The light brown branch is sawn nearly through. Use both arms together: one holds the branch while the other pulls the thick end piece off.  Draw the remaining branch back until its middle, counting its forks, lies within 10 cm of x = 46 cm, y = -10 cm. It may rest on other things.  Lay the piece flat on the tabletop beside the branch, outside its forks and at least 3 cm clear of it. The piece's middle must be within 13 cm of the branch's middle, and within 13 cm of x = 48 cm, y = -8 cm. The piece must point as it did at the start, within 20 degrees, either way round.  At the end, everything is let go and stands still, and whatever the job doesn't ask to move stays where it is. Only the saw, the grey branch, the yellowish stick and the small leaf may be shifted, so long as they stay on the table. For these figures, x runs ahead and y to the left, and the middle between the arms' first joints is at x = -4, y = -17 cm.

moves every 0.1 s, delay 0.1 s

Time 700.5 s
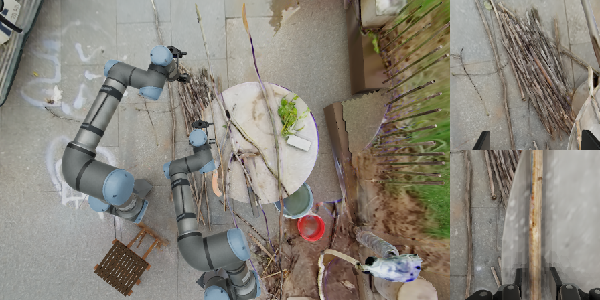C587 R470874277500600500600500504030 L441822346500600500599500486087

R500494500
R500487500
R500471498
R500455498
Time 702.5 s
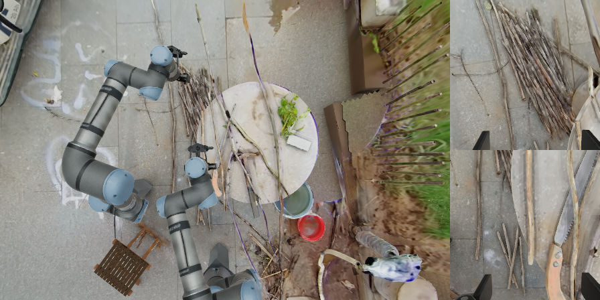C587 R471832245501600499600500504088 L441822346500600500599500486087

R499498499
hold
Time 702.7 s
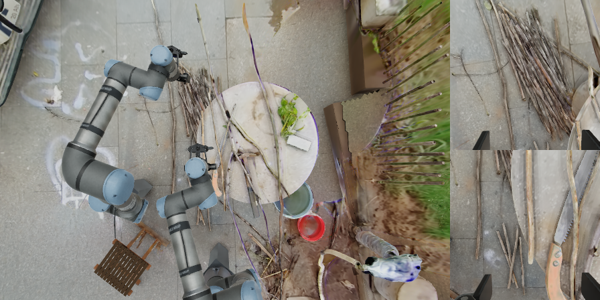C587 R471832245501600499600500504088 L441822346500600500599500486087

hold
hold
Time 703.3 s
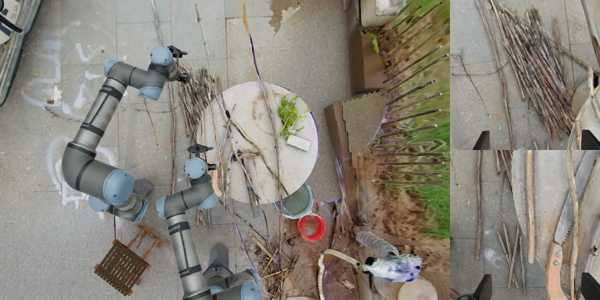C587 R471831244500600500600500504088 L441822346500600500599500486087

hold
hold
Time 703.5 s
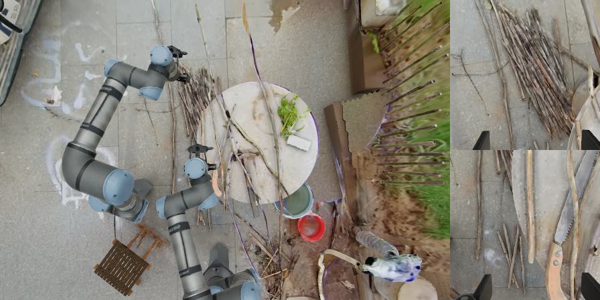C587 R471831244500600500600500504088 L441822346500600500599500486087

hold
hold
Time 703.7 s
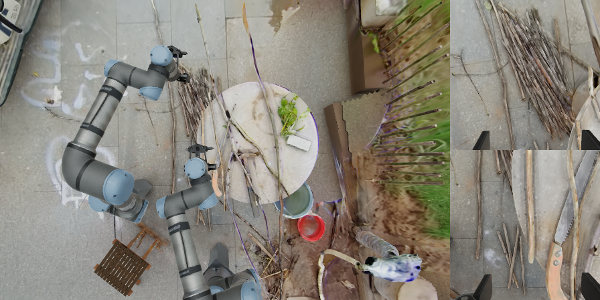C587 R471831244500600500600500504088 L441822346500600500599500486087

hold
hold
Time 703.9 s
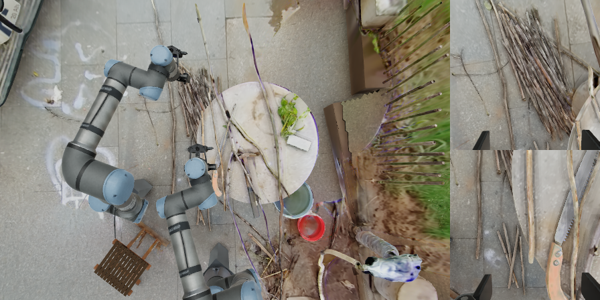C587 R471831244501600499600500504088 L441822346500600500599500486087

done
